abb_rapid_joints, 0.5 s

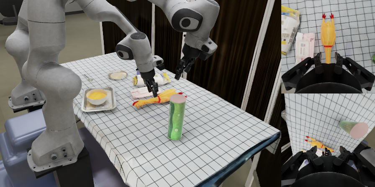R joints 18 9 -35 -114 18 111 0, 532 -354 248, -9 24 -97, -94 -34 1, 85. L joints -26 31 -16 -113 34 152 -103, 505 -176 79, 25 -4 -97, -15 -99 0, 50. Camera -143 -1017 700, 48 71 -51, 83 -56 0
T_ROB_R: MoveAbsJ [18.4,8.9,-35.4,-114.4,17.9,111.1,0.1], vmax, fine, tool0;
T_ROB_R: g_MoveTo 85.0;
T_ROB_L: MoveAbsJ [-25.7,31.4,-15.5,-112.5,33.8,151.8,-103.4], vmax, fine, tool0;
T_ROB_L: g_MoveTo 50.3;

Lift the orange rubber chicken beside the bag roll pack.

T_ROB_R: MoveAbsJ [18.6,8.7,-35.6,-114.5,18.0,111.1,0.0], vmax, fine, tool0;
T_ROB_L: MoveAbsJ [-27.5,34.2,-13.2,-111.9,34.9,154.2,-104.7], vmax, fine, tool0;
T_ROB_L: g_MoveTo 50.0;
